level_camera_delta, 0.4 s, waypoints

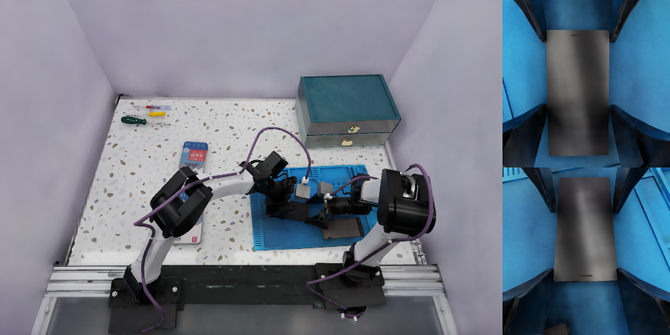R 215 936 395, -91 38 14, 16 0 99, 69. L 136 930 408, 68 72 -12, -16 -2 -99, 68. Camera 957, 2 86 52, 100 -2 0

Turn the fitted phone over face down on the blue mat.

R503495483487498496489 L468469497498502502511
